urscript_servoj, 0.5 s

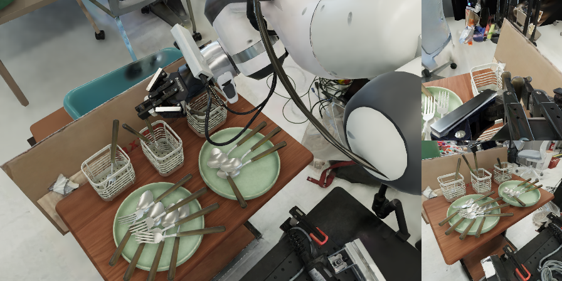R joints -12 37 -1 -96 75 107 49, 703 60 205, 26 89 -38, 96 -28 1, 15. Camera 236 252 822, 42 -35 -84, -64 -77 0
servoj([-0.2161, 0.6373, -0.0217, -1.6821, 1.3066, 1.8716, 0.8582])
rq_move(212)

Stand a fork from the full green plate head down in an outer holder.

servoj([-0.2303, 0.5712, -0.0341, -1.7155, 1.2771, 1.8499, 0.8922])
rq_move(168)
